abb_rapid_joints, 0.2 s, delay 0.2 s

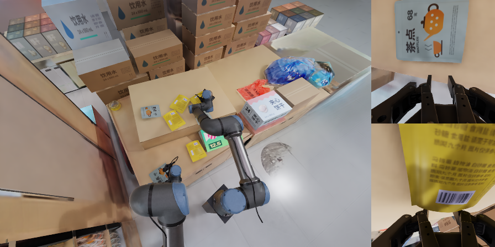R joints -116 -169 -44 -19 67 -130, 776 -919 206, 35 -60 -72, 94 19 29, 46. L joints -126 -143 -114 -14 100 -37, 371 -106 75, 10 15 -98, 0 -99 -15, 32. Camera 118 -54 1376, 40 -32 -86, -64 -77 0
T_ROB_R: MoveAbsJ [-116.0,-168.7,-44.2,-19.0,67.2,-129.8], vmax, fine, tool0;
T_ROB_R: g_MoveTo 46.0;
T_ROB_L: MoveAbsJ [-126.2,-142.6,-114.2,-13.6,100.5,-36.7], vmax, fine, tool0;
T_ROB_L: g_MoveTo 32.1;

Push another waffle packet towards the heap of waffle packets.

T_ROB_R: MoveAbsJ [-110.5,-165.2,-50.8,-17.5,63.8,-124.9], vmax, fine, tool0;
T_ROB_R: g_MoveTo 45.7;
T_ROB_L: g_MoveTo 31.7;
